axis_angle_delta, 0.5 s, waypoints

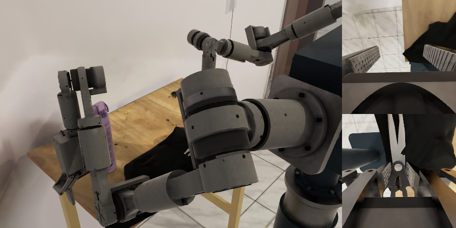R 323 12 84, -1 0 -100, 100 -3 -1, 32. L 371 430 110, -2 0 -100, -3 -100 0, 81. Camera -205 710 750, 58 -60 -55, -72 -70 0

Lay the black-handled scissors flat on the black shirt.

right position: 0.1 0.0 -1.8; rotation: -0.61 -0.41 -0.67 0.2; gripper: 0.0
left position: 0.0 0.0 0.0; rotation: 0.60 0.73 0.33 0.1
